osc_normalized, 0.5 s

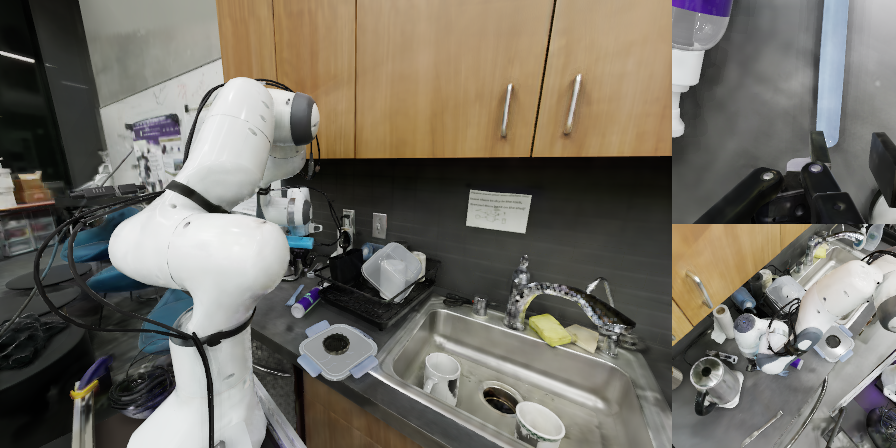R 455 434 194, -1 2 -100, -61 80 3, 30. Camera -97 -399 638, 65 72 -24, 74 -67 -1

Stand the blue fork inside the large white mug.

[0.000, 0.000, -0.003, -0.010, 0.006, -0.001, 0.33]
